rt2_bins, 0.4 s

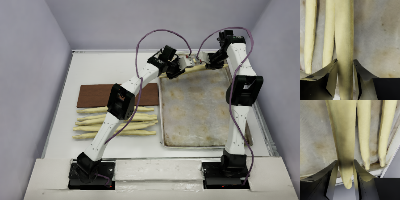R 552 -329 97, 26 23 -94, 95 10 29, 28. L 511 -117 87, 36 -67 -64, -93 -26 -25, 28. Camera -109 45 859, 50 -1 -87, -1 -100 1

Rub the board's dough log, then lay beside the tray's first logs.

0 129 128 126 128 128 129 190 128 128 126 128 128 128 192
